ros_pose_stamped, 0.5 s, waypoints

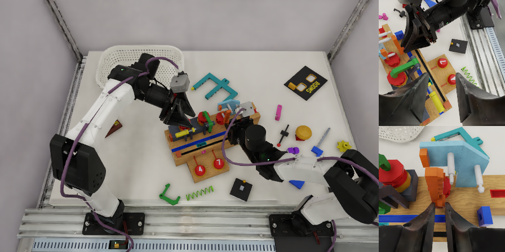R 320 -80 115, 89 37 -25, 37 -93 -5, 16. L 252 53 259, -21 -92 -33, -97 17 15, 40. Camera -182 46 958, 50 1 -86, 1 -100 -1
right_pose: {position: {x: 0.3197, y: -0.0801, z: 0.1152}, orientation: {x: -0.779, y: -0.134, z: -0.597, w: 0.136}}
right_gripper: {position: 0.0158}
left_pose: {position: {x: 0.2523, y: 0.0529, z: 0.2593}, orientation: {x: 0.557, y: -0.596, z: 0.322, w: 0.481}}
left_gripper: {position: 0.0396}

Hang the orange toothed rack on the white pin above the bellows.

right_pose: {position: {x: 0.3264, y: -0.0783, z: 0.1115}, orientation: {x: -0.784, y: -0.133, z: -0.592, w: 0.130}}
right_gripper: {position: 0.0002}
left_pose: {position: {x: 0.2522, y: 0.0529, z: 0.2595}, orientation: {x: 0.557, y: -0.596, z: 0.322, w: 0.481}}
left_gripper: {position: 0.0398}
